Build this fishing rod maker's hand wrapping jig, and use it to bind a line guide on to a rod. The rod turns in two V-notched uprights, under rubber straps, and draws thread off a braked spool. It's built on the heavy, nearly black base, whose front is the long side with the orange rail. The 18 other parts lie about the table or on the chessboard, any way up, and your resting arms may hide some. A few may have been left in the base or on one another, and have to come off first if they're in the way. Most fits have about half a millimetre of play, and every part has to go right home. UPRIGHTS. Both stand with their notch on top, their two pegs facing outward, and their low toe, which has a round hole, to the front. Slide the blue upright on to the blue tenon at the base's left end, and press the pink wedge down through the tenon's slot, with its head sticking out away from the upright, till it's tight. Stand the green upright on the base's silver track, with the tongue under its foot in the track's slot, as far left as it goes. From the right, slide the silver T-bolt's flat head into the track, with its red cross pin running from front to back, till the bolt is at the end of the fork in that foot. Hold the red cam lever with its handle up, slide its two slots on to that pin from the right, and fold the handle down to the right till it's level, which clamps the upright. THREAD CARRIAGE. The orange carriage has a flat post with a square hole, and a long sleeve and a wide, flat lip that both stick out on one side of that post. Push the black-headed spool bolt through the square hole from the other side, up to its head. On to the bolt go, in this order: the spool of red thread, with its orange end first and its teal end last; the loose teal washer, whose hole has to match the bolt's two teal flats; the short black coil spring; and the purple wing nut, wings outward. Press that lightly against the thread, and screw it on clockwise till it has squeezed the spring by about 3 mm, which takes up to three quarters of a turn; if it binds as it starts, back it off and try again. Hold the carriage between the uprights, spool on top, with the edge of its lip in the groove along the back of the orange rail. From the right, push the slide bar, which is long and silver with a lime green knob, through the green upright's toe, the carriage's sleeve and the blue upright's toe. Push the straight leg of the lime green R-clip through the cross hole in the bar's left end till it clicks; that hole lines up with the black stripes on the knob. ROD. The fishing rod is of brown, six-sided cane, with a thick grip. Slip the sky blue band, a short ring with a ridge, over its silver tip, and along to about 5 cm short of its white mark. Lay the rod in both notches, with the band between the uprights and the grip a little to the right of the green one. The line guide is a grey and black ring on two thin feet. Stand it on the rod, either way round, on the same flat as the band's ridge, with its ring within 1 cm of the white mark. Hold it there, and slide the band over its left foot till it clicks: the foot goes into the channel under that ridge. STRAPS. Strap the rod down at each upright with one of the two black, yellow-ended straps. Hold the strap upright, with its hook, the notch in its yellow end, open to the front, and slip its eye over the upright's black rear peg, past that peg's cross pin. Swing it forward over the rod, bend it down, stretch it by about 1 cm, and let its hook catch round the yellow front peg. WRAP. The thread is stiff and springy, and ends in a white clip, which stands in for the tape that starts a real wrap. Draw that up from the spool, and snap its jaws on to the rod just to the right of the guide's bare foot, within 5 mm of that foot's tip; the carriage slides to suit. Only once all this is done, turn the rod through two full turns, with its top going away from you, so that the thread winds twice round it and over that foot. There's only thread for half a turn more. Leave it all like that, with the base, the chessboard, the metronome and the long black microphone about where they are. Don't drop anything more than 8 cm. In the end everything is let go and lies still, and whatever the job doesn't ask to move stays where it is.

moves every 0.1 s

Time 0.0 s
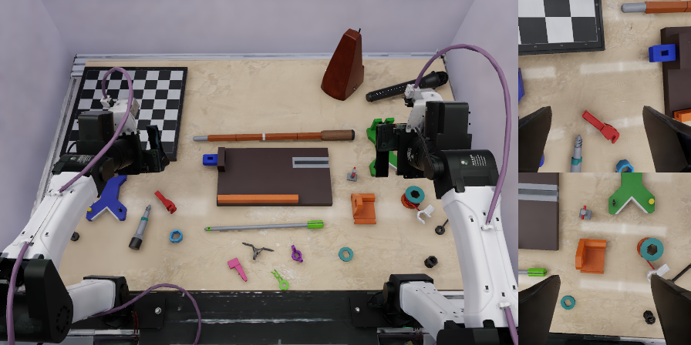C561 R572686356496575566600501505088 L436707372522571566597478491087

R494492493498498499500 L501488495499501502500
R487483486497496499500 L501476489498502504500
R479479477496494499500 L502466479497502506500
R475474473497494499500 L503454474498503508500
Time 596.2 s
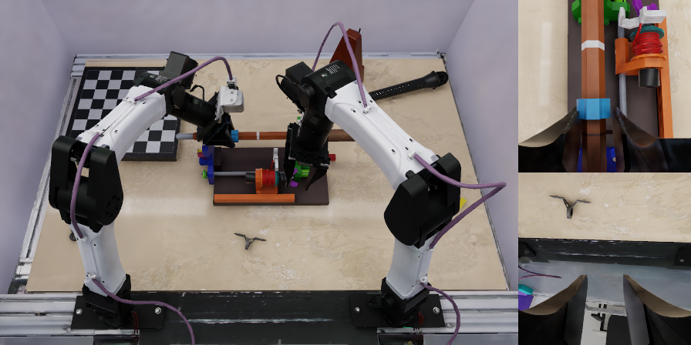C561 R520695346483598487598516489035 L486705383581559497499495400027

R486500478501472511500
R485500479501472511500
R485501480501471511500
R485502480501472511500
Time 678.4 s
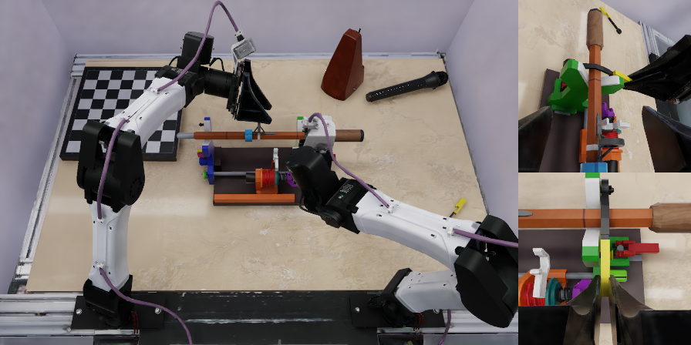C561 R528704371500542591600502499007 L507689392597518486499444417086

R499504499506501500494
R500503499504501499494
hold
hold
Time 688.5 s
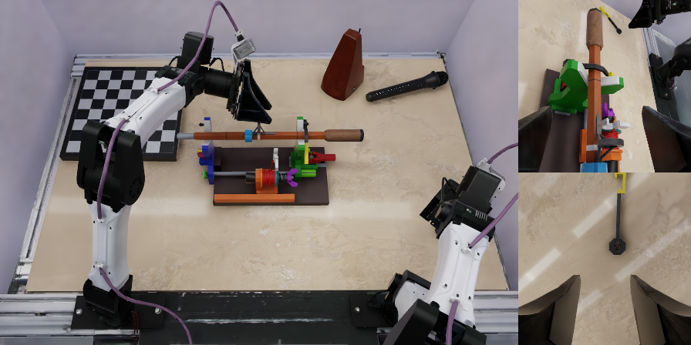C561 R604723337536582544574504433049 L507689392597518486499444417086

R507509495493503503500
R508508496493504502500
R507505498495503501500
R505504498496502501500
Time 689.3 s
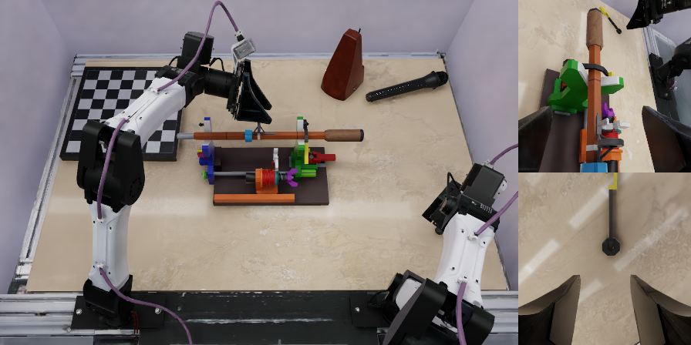C561 R606725336535585539572502430049 L507689392597518486499444417086

R503501498
R502501498
R501501498
R500501498
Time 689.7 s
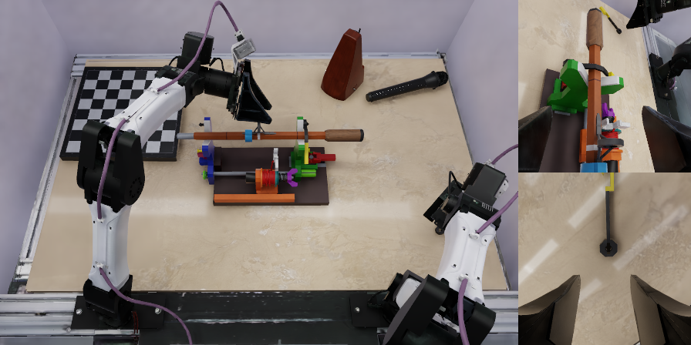C561 R607726336535586538571502430049 L507689392597518486499444417086

R500501498
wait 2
R502510501499499499500
R504519503
R504520503
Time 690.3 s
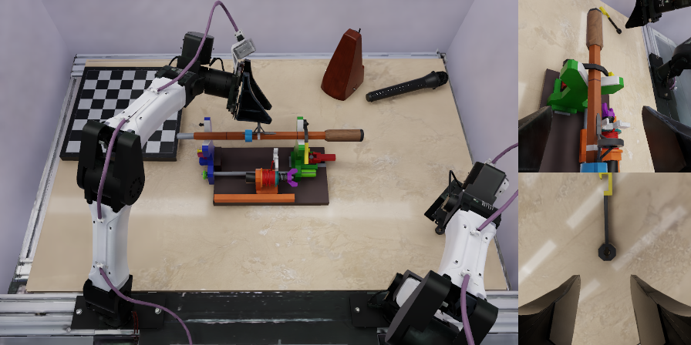C561 R608727337536586537571501430049 L507689392597518486499444417086

R504524502
R503524501
R503523501500499499500
R502522501
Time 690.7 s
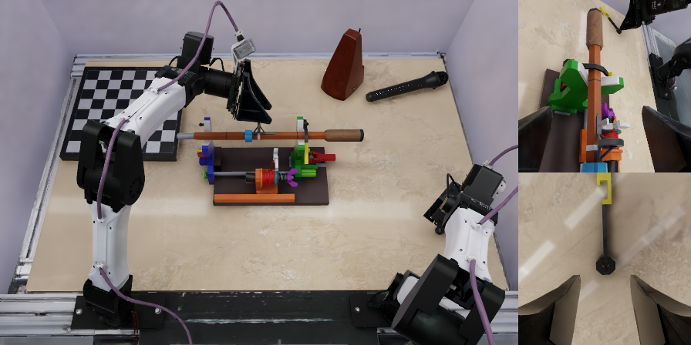C561 R609732338536586537571500430049 L507689392597518486499444417086

R500517500
R500515500
R499515499
R499517498
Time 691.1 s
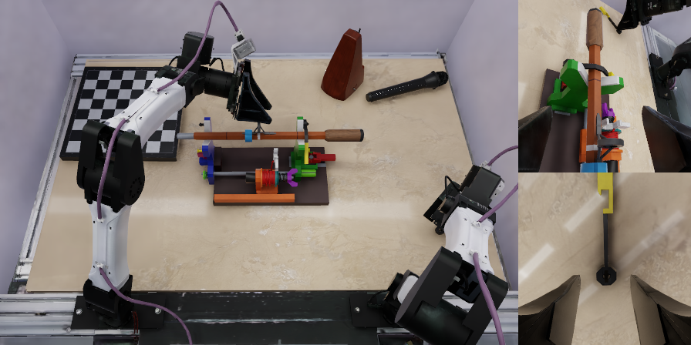C561 R611734339537585538572500430049 L507689392597518486499444417086

R498519497
R498517497
R497514496
R497511496
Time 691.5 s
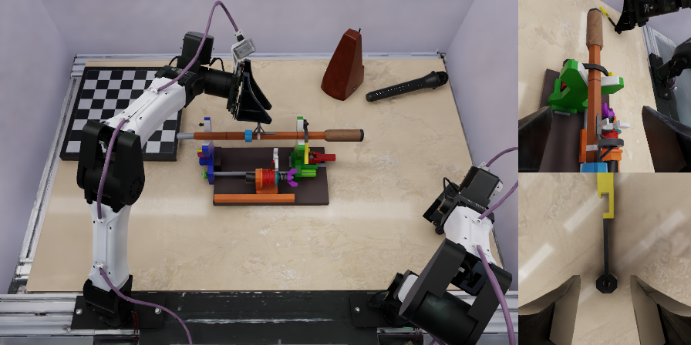C561 R611736340537585538572500430049 L507689392597518486499444417086

R496510495
R495510494
R495511493
R494511492
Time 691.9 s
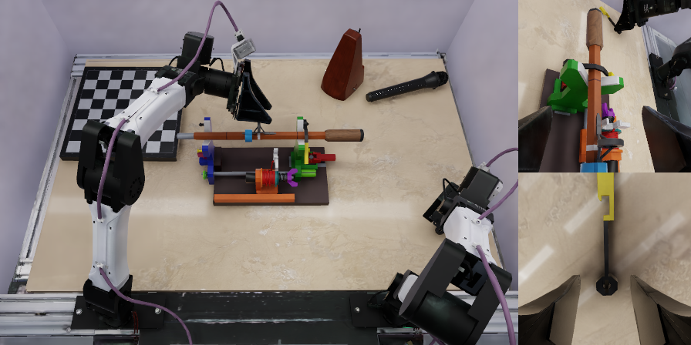C561 R611736340538584538572500430049 L507689392597518486499444417086

R495509493
R497505497
R499502499
R498502499
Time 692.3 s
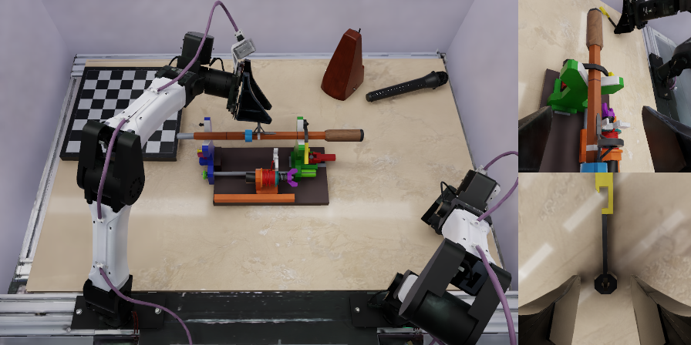C561 R611738339537585538572499430049 L507689392597518486499444417086

R498502498
R498502498
R498502498
R498502498
R498502498
R498502498
R498502498
R498502498
R498502498500500501461
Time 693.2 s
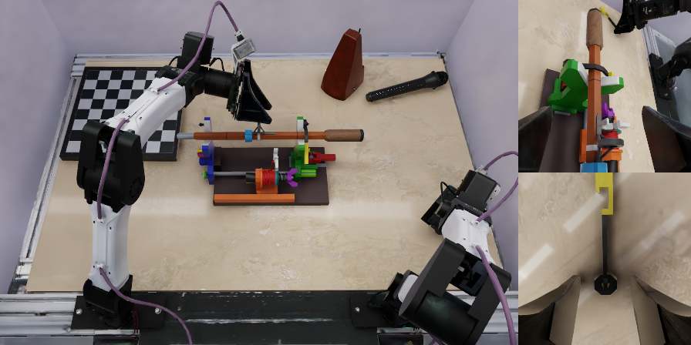C561 R611738339537585538572500431044 L507689392597518486499444417086

R498501498500500501461
R498501497499500501472
R497501498499500501490
R497502498499500501490
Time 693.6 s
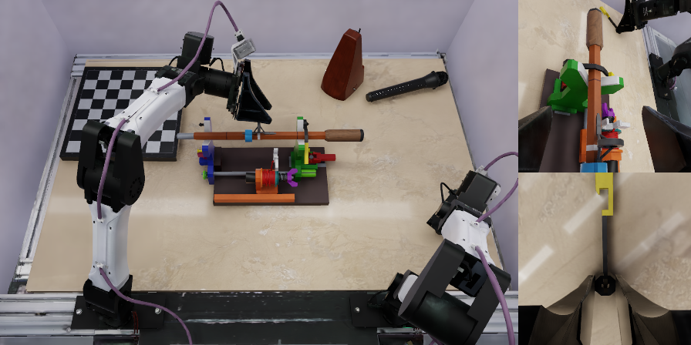C561 R611738339538584538572499430020 L507689392597518486499444417086

R497501498499500501490
R497494498
R497486498
R498479499
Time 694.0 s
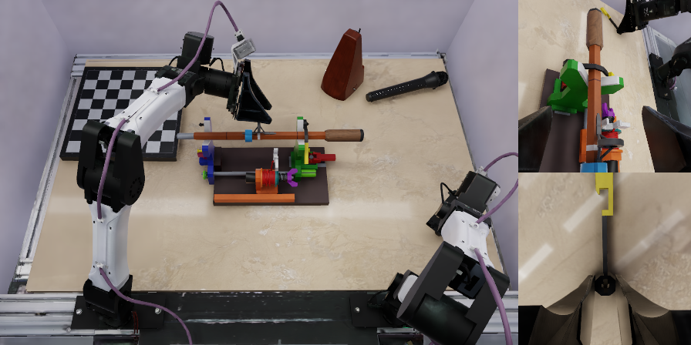C561 R610738338537585537572499430020 L507689392597518486499444417086

R500472501
R503474506
R506476510504500498490
R509479514506500497490
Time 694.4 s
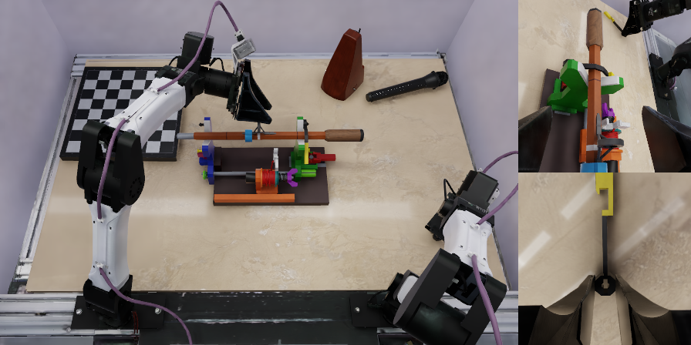C561 R607736335533589533572498431020 L507689392597518486499444417086

R510480516507500496490
R511480517507500495490
R512480517507500495490
R511481516507500495490
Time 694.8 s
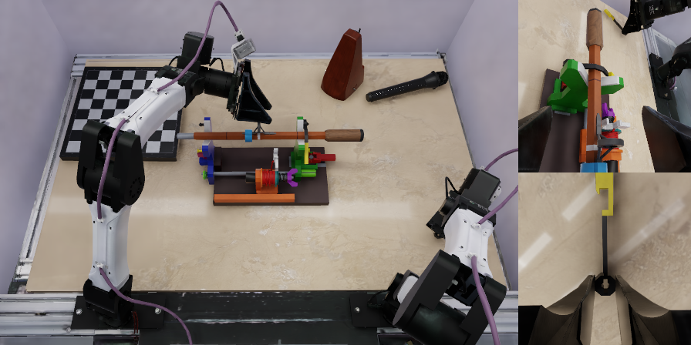C561 R608734336534587534572499431020 L507689392597518486499444417086

R509486512505500496490
R505493507503500497490
R503498504
R502499503
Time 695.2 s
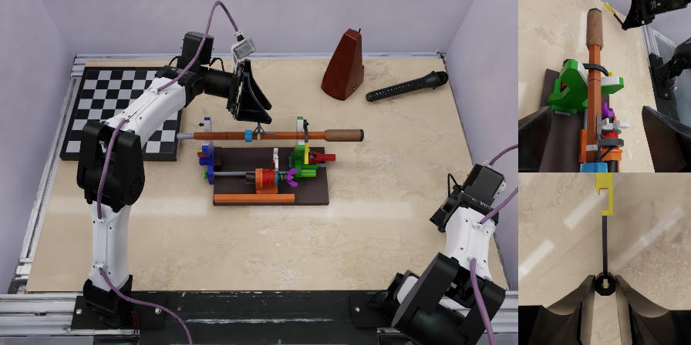C561 R610731338536586537572500431020 L507689392597518486499444417086

R502499502
R501500501
hold
hold
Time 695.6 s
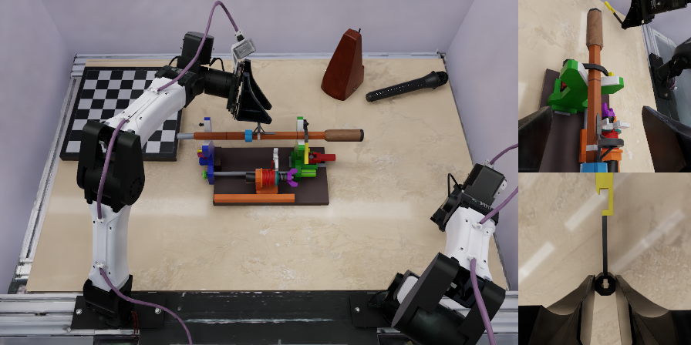C561 R610731339537585538572500431020 L507689392597518486499444417086

hold
hold
hold
hold
hold
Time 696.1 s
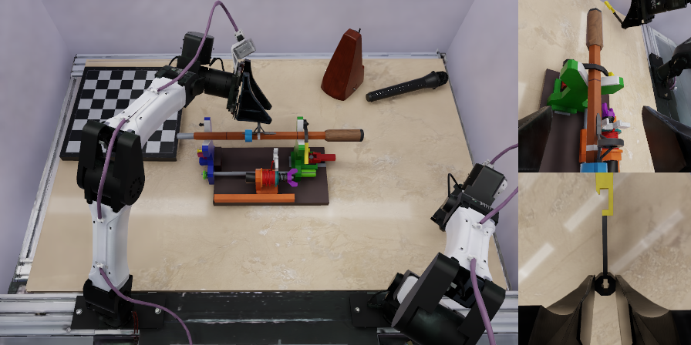C561 R610731339537585538572499430020 L507689392597518486499444417086

hold
hold
R492492501502493503490 L497491498494496503460
R485484502504486506490 L494482497489492506460
R472475504506479509490 L491474494483489510463
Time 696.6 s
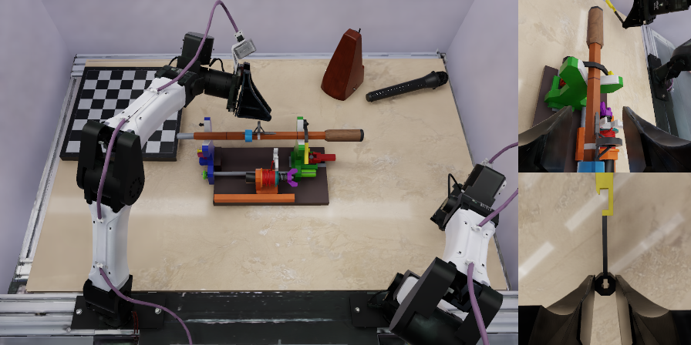C561 R609729339534584541575501434020 L507689391597521488503439421045

R461470506508474511490 L488464492481487511490
R453470506507473511490 L486458490482486511494
R447475504506473512490 L484459488482486510500
R451481502503477512490 L485468489484487509500
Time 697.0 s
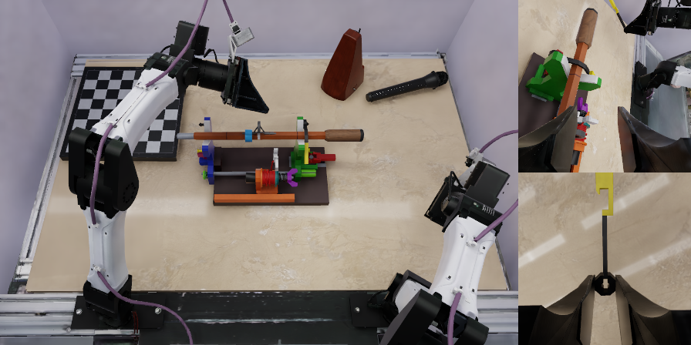C561 R599720342519581555587511453020 L504679388596528494516429432038

R451482502503479512490 L484472490484487509500
R451481502503480512490 L482475490484487509500
R451480502503481511490 L481475490485487509500
R450478502504481511490 L479471488485487509500
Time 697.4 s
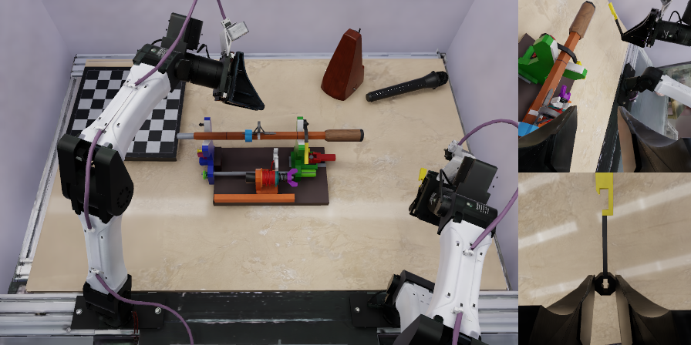C561 R587714343503580560594518471020 L501673385593536498529422444038

R450477502504482511490 L478468486486487508500
R451478502504483511490 L478468484486487508500
R450477502504483512490 L477469482486487508500
R451476502504483512490 L477470480485487509500
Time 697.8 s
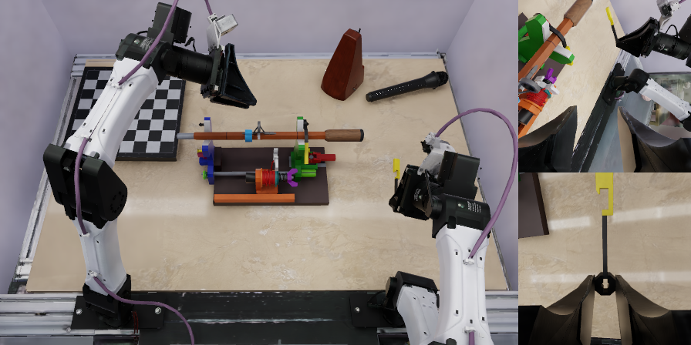C561 R574708345487576563596525490020 L496665381591542503539419457038

R452476502503484512490 L477472480485487508500
R451475502503483511490 L476474479485486509500
R451474502503483511490 L475475477484486509500
R453476502503484511490 L476476478485486509500
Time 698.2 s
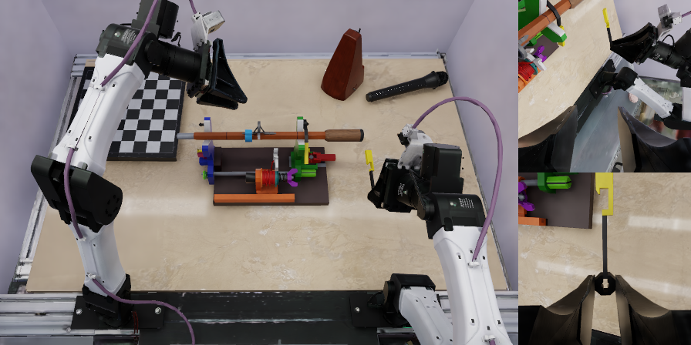C561 R560702346471572563595531509020 L491658376587549506549417472038

R454475503504484511490 L477478477485486509500
R454473505505484511490 L478482476485485509500
R455473506505484511490 L480485477485486509500
R454471508505483511490 L485491478485485509500
